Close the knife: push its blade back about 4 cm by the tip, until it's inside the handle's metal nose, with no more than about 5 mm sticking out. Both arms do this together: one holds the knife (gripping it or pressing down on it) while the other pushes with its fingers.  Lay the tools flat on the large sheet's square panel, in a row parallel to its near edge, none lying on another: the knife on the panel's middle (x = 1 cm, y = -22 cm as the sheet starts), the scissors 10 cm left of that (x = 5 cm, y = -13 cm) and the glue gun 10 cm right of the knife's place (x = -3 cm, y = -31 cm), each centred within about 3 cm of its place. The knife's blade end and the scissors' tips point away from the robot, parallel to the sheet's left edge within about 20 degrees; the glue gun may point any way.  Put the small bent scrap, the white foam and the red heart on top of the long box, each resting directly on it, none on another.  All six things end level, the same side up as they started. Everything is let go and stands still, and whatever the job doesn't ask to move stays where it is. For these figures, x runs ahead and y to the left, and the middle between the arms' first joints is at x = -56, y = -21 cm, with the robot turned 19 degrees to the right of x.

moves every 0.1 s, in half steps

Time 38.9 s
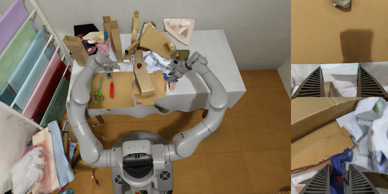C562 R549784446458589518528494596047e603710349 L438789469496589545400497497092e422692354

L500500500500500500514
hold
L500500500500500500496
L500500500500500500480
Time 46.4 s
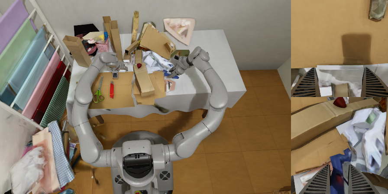C562 R549773446458589518528494596047e601706349 L451787465498591542400497502119e425693355

hold
hold
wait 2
L500500500500500500495
L500500500500500500495
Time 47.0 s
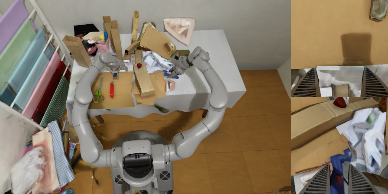C562 R549773446458589518528494596047e601706349 L451788465498591542400497502116e425693355

L500500500500500500492
L500500500500500500492
L500500500500500500492
L500500500500500500492
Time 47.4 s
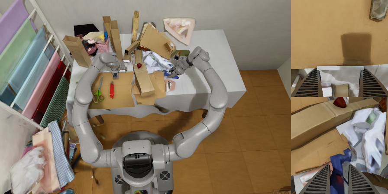C562 R549773446458589518528494596047e601706349 L451788465498591542400497502102e425693355

L500500500500500500492
L500500500500500500492
L500500500500500500492
L500500500500500500495
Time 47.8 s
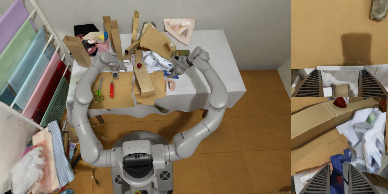C562 R549773446458589518528494596047e601706349 L451788465498591542400497502098e425693355

L500500500500500500495
L500484500500500500506
L500466500
L502440498500500500506
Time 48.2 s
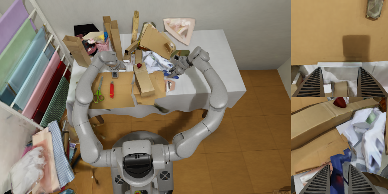C562 R549773446458589518528494596047e601706349 L450784465498591542400497501093e427692355

L504424498500502500506
L506448501
L508480499500502500506
L506496497
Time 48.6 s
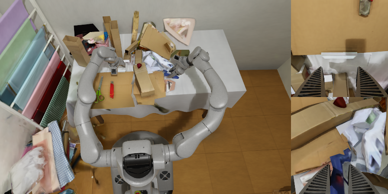C562 R549773446458589518528494596047e601706349 L450776466497591542400496502087e431690354

L504496498500500498506
L504496498
L502494500
L502496500
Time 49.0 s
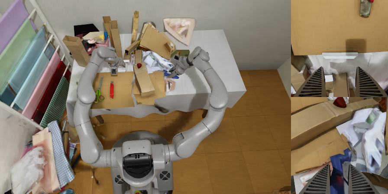C562 R549773446458589518528494596047e601706349 L451776465498591542400497502083e430689354

hold
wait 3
L502500496500500500495
L503498492500500500495
L501498490500500500492
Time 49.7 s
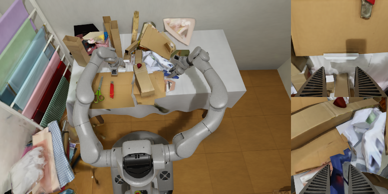C562 R549773446458589518528494596047e601706349 L451776464498591542400497502078e429689354

L499498490500500500492
L499500494500500500492
L497500494500500500492
L497502490500500500492
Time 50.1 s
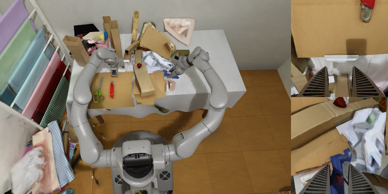C562 R549773446458589518528494596046e601706349 L452776462499591542400497503062e425688352

L497502490500500502492
L497502492500498502492
L497502492500498500492
L495502490500500500492
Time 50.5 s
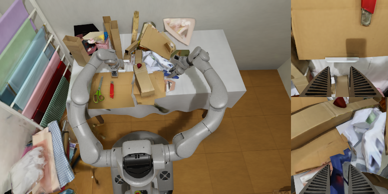C562 R549773446458589518528494596046e601706349 L452776461498591542400497502049e423686351

L495502490500500500492
L495502490500500500494
L495504490
L495504490
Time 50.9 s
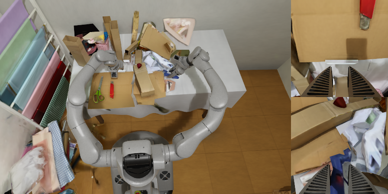C562 R549773446458589518528494596046e601706349 L452776458498591542400497502041e419686350

L497504490
L497504492
L495506492
L495506490
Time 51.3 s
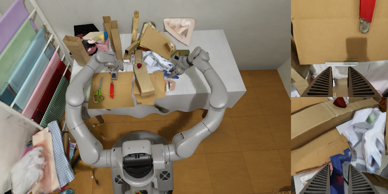C562 R549773446458589518528494596046e601706349 L452776457498591542400497502041e417685349

L497508490
L497506492
L497508494
L496512496
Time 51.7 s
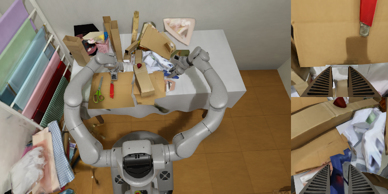C562 R549773446458589518528494596046e601706349 L452777455499591542400497502041e415685348

L494514496
L494510496
L494510501
L495510508
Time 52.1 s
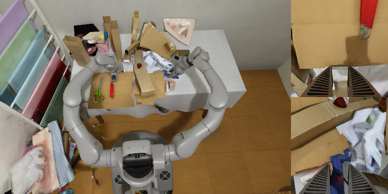C562 R549773446458589518528494596046e601706349 L452778455499590543400497502041e415685348

L495510508
L498508506
L499508506
L499508506
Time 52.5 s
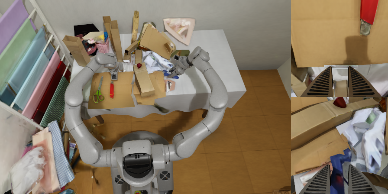C562 R549773446458589518528494596046e601706349 L451779457498590543400497502041e416686349

L501508508
L501508510
L501506506
L501506506
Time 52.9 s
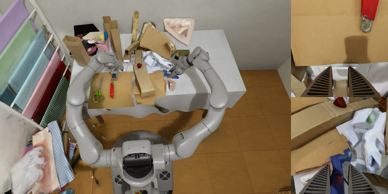C562 R549773446458589518528494596046e601706349 L451779459498590543400497501041e418687350

L501506508
L501508506
L501510506
L501510506
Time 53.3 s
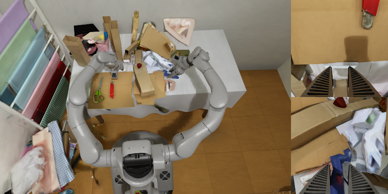C562 R549773446458589518528494596046e601706349 L451780461498590543400497501041e420688351

L502512504
L501510506
L501508508
L501508508
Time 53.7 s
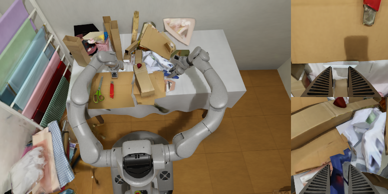C562 R549773446458589518528494596046e601706349 L451781462498590543400497501041e422689352

L501506508498502502540
L503504508498502502540
L503504506500500500540e509512509
L503506506500500500538e507510507
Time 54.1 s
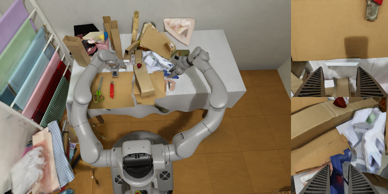C562 R549773446458589518528494596046e601706349 L452781464498590543400497502095e425690354

L495506508498500502527
L499504506498502502511
L502506500
L500508498
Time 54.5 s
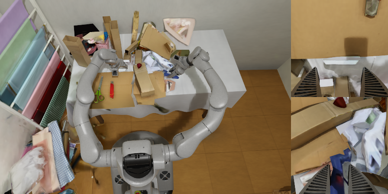C562 R549773446458589518528494596046e601706349 L452781466498591542400497502113e428691355

L498506496
L498506496
L498504498
hold
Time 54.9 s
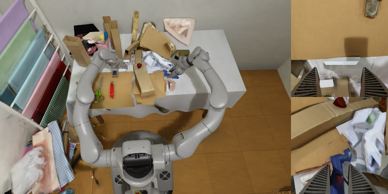C562 R549773446458589518528494596046e601706349 L452781465498591542400497502113e428691355

hold
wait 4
L500500496500500500495
L501500492500500500495
L497494492502498500492
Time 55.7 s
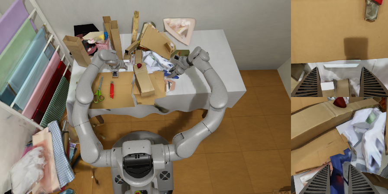C562 R549773446458589518528494596046e601706349 L452782464498591541400496503108e427691355

L497492494502498498492
L497490494500498498492
L497490494500498498492
L497490492502498500492
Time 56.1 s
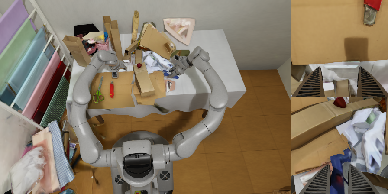C562 R549773446458589518528494596046e601706349 L452781462498591542400497503093e423690353

L497490492502498500492
L499492494500500498492
L497494494500498498492
L499496490500498500492
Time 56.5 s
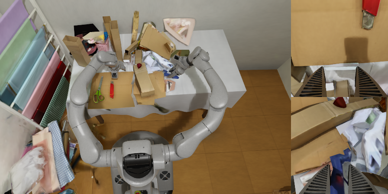C562 R549773446458589518528494596046e601706349 L451781460498591542400497502079e421689352

L499496494502500500492
L498502498502500500492
L498506502500498498492
L500506502500498498492
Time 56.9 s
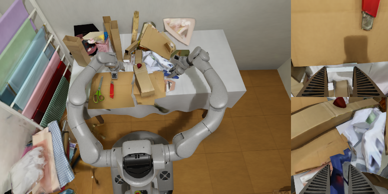C562 R549773446458589518528494596046e601706349 L451781460498590543400496502066e419688351

L500508502500500500492
L502510504498500500492
L504512504498500498495
L504514502
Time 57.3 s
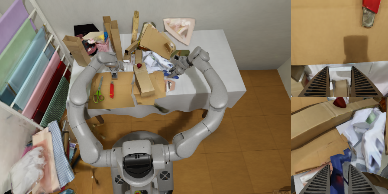C562 R549773446458589518528494596046e601706349 L451782461498590542400497502057e420689352

L504516500
L499510506
L499508508
L499508508
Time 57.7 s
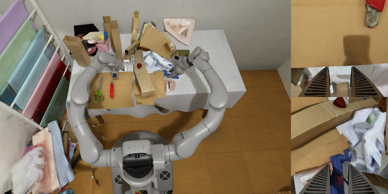C562 R549773446458589518528494596046e601706349 L451784462498591542400497502056e421690353

L499508506
L500504504
L499500506
L499498510
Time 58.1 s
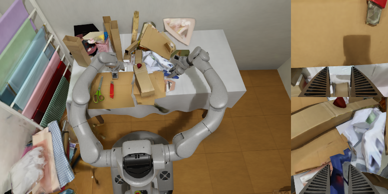C562 R549773446458589518528494596046e601706349 L451785463498591542400497502056e422691354

L501498510
L503498506
L502498502
hold
